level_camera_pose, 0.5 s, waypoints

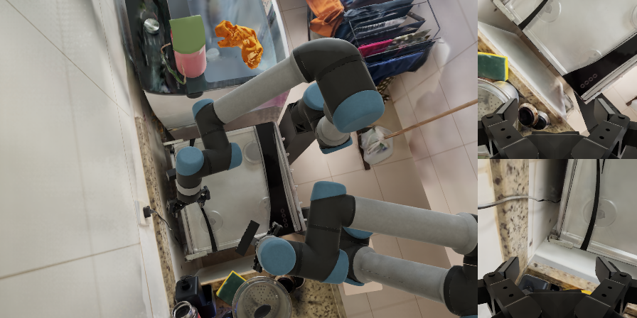R -172 1074 31, -13 88 -45, 88 32 36, 85. L 81 960 -79, 0 100 0, 47 0 88, 85. Camera 1273, 0 98 19, 100 0 0
R457769258487588455588532536085 L520740230500600500547500588085

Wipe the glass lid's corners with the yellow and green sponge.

R483794204505572431599506514085
